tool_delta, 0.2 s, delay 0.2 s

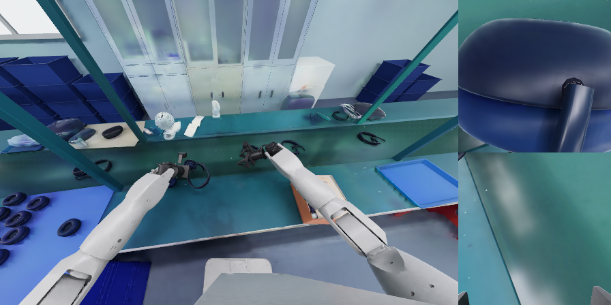R 65 637 487, -80 58 14, 27 14 95, 71. L -256 672 429, 20 82 53, 97 -12 -19, 13. Base. Camera 775, 0 76 65, 100 1 0

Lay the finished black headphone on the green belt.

R447595488466475518476 L558444559527499474487 B500500500
